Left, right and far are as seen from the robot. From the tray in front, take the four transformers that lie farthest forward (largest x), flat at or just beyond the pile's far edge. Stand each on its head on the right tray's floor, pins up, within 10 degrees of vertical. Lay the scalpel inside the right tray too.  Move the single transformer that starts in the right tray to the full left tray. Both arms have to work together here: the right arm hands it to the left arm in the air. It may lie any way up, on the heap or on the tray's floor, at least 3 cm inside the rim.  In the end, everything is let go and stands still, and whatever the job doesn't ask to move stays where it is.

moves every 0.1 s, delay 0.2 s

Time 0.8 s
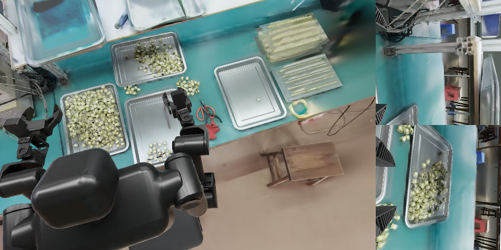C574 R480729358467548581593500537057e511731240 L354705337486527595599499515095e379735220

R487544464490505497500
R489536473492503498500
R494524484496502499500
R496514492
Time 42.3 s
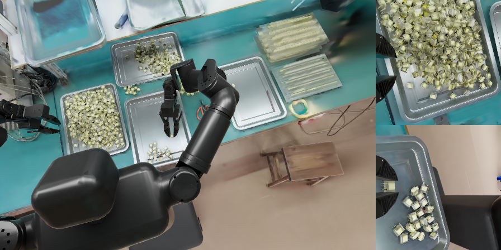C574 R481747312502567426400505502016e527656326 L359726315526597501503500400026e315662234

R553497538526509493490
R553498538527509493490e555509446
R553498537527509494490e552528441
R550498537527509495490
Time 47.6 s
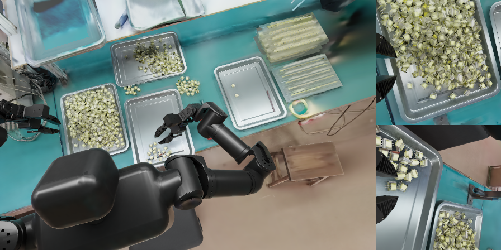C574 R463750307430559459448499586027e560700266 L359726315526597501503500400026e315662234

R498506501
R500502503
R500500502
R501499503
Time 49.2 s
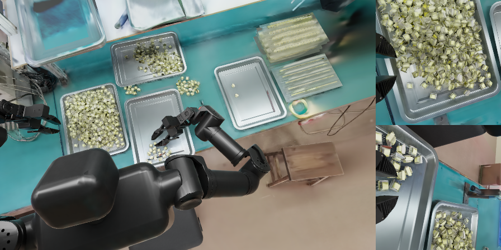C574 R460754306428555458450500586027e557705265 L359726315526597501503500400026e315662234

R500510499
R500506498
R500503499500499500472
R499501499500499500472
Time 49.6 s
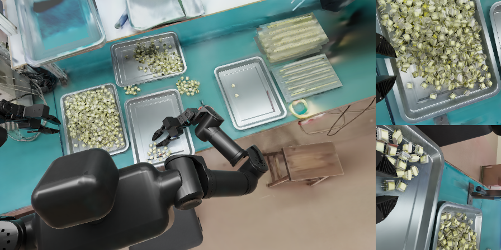C574 R460757306428555457449500586027e556706266 L359726315526597501503500400026e315662234

R499501499500500500481
R499501498499500500484
R499500498499500500484
R500500498500500500484
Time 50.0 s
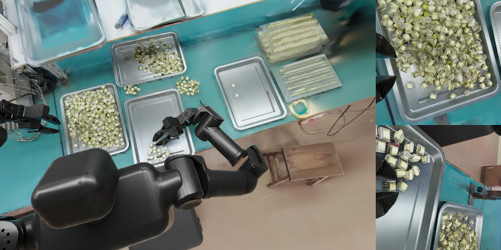C574 R460758306428555457448499586016e556706266 L359726315526597501503500400026e315662234

R500500499
hold
hold
hold
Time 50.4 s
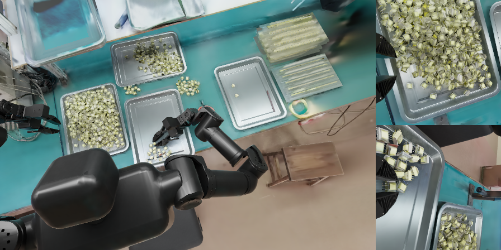C574 R460758305428555457448500586016e556706266 L359726315526597501503500400026e315662234

R500497500
R500493500
R502483501
R503476502500500499490
R515476506502501494490
R526477509504502490490
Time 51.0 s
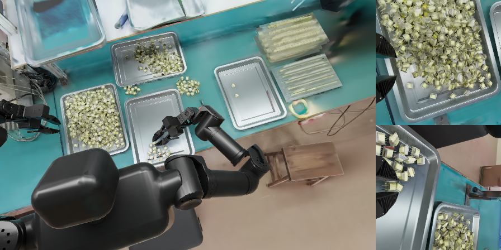C574 R461753306428555457449500586016e558703266 L359726315526597501503500400026e315662234

R542485515506504483490
R555493518508505478490
R563497521509505476490
R565499522508506475490
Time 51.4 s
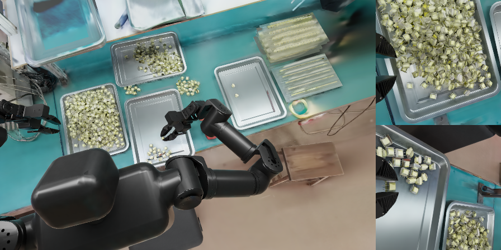C574 R471746310436568463452503588017e565693266 L359726315526597501503500400026e315662234

R566499523509506475490
R566499523509506475490
R566499523509507474490
R566499522508506474490
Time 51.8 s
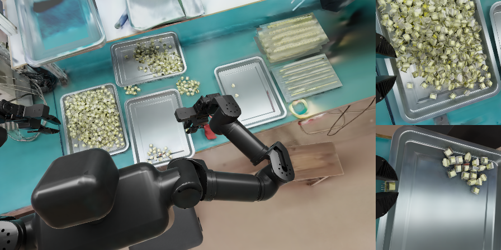C574 R499746319465591477461508592017e569684262 L359726315526597501503500400026e315662234

R566499521508506475490e506477502
R567500522508506475490e505476503
R568500521508506474490
R567501520508507474490
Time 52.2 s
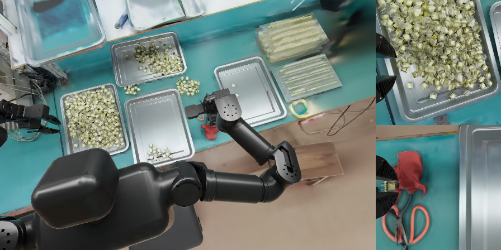C574 R531746331505600494474507596017e572676261 L359726315526597501503500400026e315662234

R562505518507506477490
R557508516506505479490
R544516511504505483490e499489520
R531523507502504488490e497491524
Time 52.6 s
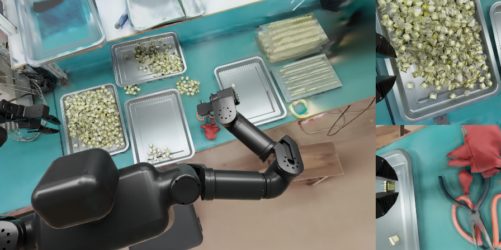C574 R558746341541591506484501599017e572670265 L359726315526597501503500400026e315662234

R518526502500501493490
R508525498
R503518497
R502511498
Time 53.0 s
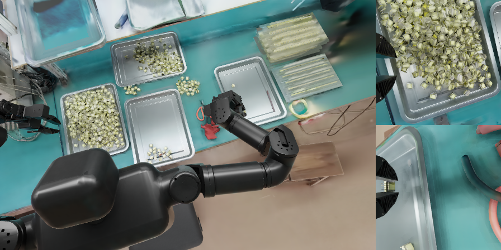C574 R569755345554584508488499599017e571668273 L359726315526597501503500400026e315662234

R501505498
R501503499
R501502499
R501502498
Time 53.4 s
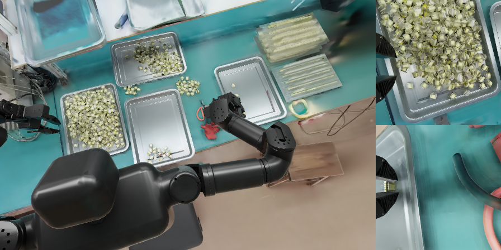C574 R570758344554584507488499599017e571667275 L359726315526597501503500400026e315662234

R501502498
R501502498
R500502498
R500502498
R501502498
R501502498
R500502498500501500514
R500501498500501500513
R500498498499500500510
R500493500
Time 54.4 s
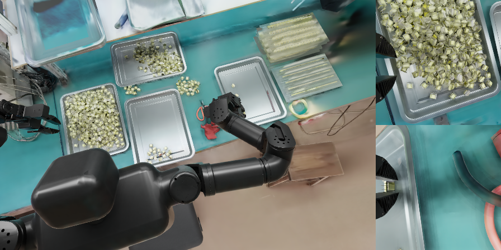C574 R570759344555583507489499599021e571667276 L359726315526597501503500400026e315662234

R499483501
R498477500
R488475498500496502500
R478476495499492503500
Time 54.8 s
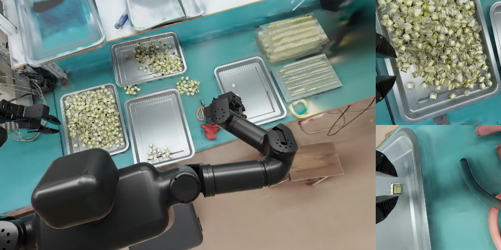C574 R570755343555583506489500599027e571668273 L359726315526597501503500400026e315662234

R462483490497487504500
R449491486495483505500
R439497482493479507500
R434500479492477507500
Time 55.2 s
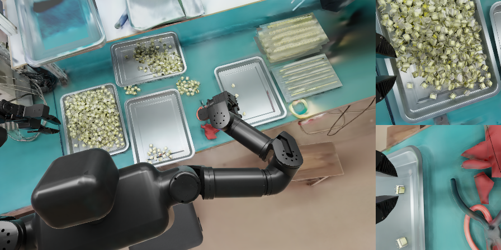C574 R558747340550586510474504596027e572668267 L359726315526597501503500400026e315662234

R433501478493476507500
R432503477492476507500
R433503477492476507500
R432502478492476507500
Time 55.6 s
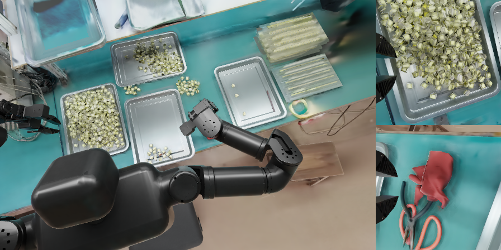C574 R535747333538591515447509584027e572667268 L359726315526597501503500400026e315662234

R433502478492476507500
R433501478493476507500
R433501477493476507500
R434501478493476507500
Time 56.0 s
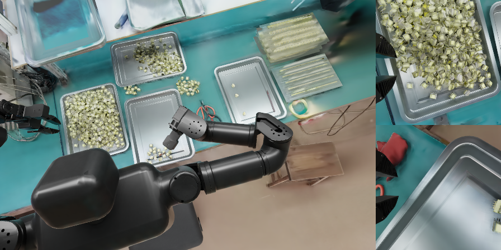C574 R503748322521597513417511555027e566664286 L359726315526597501503500400026e315662234

R434501479493476506500
R434501479493476506500
R443505483494480506500
R452508487495483505500
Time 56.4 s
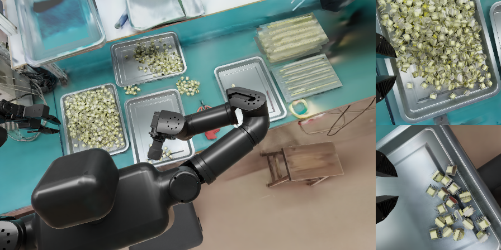C574 R475749311508599507403506522027e551658309 L359726315526597501503500400026e315662234

R467510491497488503500
R478511495498493502500
R490509497499497501500
R497507501
